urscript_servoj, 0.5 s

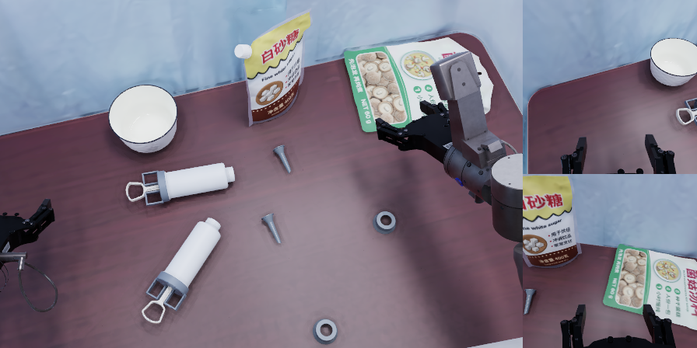R joints -8 14 2 -126 6 60 7, 468 -240 137, 82 11 -57, 14 -99 2, 70. L joints 7 21 -20 -117 4 54 -41, 474 345 132, 79 -19 -58, -26 -96 -4, 70. Camera 105 85 846, 42 -11 -90, -26 -97 0
servoj([-0.1429, 0.2411, 0.0395, -2.1931, 0.1092, 1.0449, 0.1249]) # right
rq_move(0) # right
servoj([0.1253, 0.3589, -0.3421, -2.0407, 0.0767, 0.9383, -0.7181]) # left
rq_move(0) # left

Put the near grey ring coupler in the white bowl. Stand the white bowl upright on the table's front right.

servoj([-0.2423, 0.3294, 0.0559, -2.2314, 0.1375, 1.0076, 0.2156]) # right
rq_move(66) # right
servoj([-0.0153, 0.3579, -0.2128, -1.9360, 0.1041, 0.9659, -0.6893]) # left
rq_move(91) # left
